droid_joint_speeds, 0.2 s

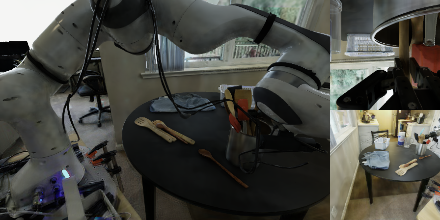R joints -23 50 -39 -84 90 87 -125, 617 -389 193, 66 60 -45, -66 75 2, 18. Camera 5 -560 477, 59 68 -44, 75 -67 -2

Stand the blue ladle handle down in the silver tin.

[-0.03, 0.03, 0.04, 0.00, 0.02, 0.02, -0.01, 1.00]
